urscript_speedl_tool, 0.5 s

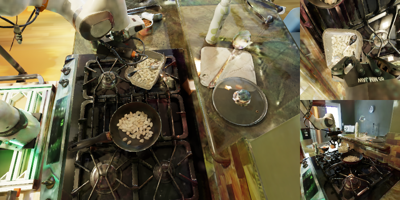R -78 680 526, 15 99 -6, -93 16 32, 33. Camera 798, 0 89 46, 100 0 0

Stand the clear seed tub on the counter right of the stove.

speedl(in_tool([-0.001, 0.000, 0.000, 0.00, 0.00, 0.00]), a=5)
rq_move(158)
